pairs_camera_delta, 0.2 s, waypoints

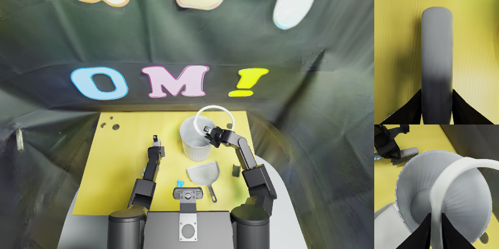R 113 65 1202, -58 -3 81, 41 -87 26, 13. L -192 186 1398, -2 17 98, 99 -9 4, 34. Camera 1347, -2 -56 -83

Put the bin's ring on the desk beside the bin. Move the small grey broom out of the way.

R: position x=+26 y=+3 z=+10 rotation rx=-0.9 ry=+2.1 rz=+2.6 grip=-6 | L: position x=-18 y=+4 z=+1 rotation rx=-0.2 ry=-0.4 rz=-0.5 grip=-6
